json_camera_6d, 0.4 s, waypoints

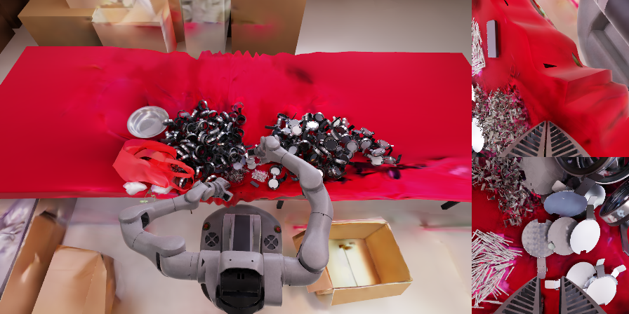R 149 19 1603, -3 26 96, -14 -96 26, 22. L -44 170 1560, 33 3 94, -51 84 15, 0. Camera 1425, 0 -53 -85
{"right": {"position": [0.149, 0.019, 1.603], "rotation": [-0.990, 0.123, -0.068, -0.136, -0.957, 0.256], "gripper": 0.022}, "left": {"position": [-0.044, 0.170, 1.560], "rotation": [0.792, 0.534, -0.296, -0.513, 0.845, 0.154], "gripper": 0.000}}

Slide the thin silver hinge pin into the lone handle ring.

{"right": {"position": [0.149, 0.019, 1.603], "rotation": [-0.990, 0.123, -0.069, -0.137, -0.957, 0.257], "gripper": 0.024}, "left": {"position": [-0.066, 0.171, 1.563], "rotation": [0.786, 0.538, -0.303, -0.517, 0.842, 0.154], "gripper": 0.000}}
